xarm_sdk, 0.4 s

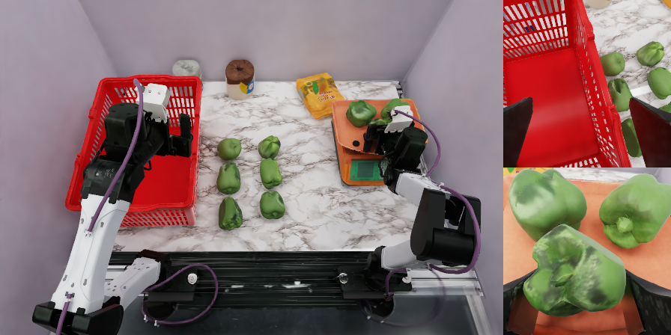R 420 -363 147, 96 0 -28, 2 -99 10, 77. L 291 245 338, 88 -19 -44, -22 -98 0, 104. Camera -159 45 959, 49 0 -87, 0 -100 0
right.set_servo_cartesian([419.6, -363.0, 147.3, 160.6, -72.9, 20.0])
right.set_gripper_position(632)
left.set_servo_cartesian([291.2, 245.3, 337.9, 179.9, -64.1, -12.4])
left.set_gripper_position(850)

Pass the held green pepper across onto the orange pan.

right.set_servo_cartesian([416.8, -364.5, 138.9, 162.7, -71.0, 17.3])
right.set_gripper_position(720)
left.set_servo_cartesian([291.0, 244.6, 337.7, 179.9, -64.1, -12.6])
